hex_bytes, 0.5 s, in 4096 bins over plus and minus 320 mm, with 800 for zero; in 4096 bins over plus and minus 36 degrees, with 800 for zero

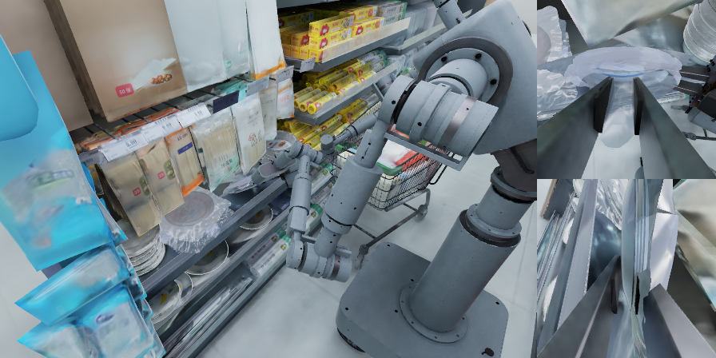R -27 768 988, -92 35 -18, -39 -81 45, 12. L -33 713 910, -38 79 49, 79 0 61, 22. Camera 850, 0 61 79, 100 0 0

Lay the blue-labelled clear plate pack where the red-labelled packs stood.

8057FD8027FE80B8029727F87FC8008077F280AFFF
